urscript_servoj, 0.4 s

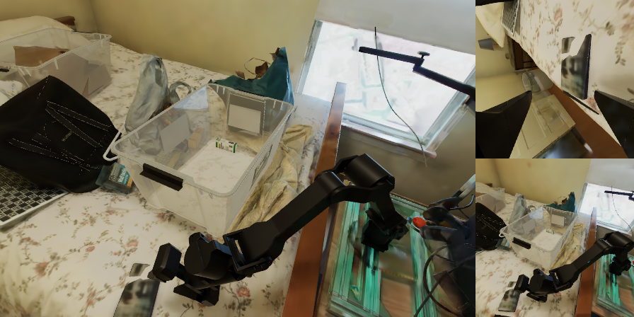R joints 47 131 85 8 20 104, 441 389 117, 75 30 -59, -54 -24 -81, 81. Camera 228 558 703, 29 -71 -64, -90 -44 8
servoj([0.8206, 2.2902, 1.4755, 0.1365, 0.3453, 1.8194])
rq_move(15)

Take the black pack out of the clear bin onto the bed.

servoj([0.8524, 2.1729, 1.4989, -0.0150, 0.3718, 1.8461])
rq_move(18)
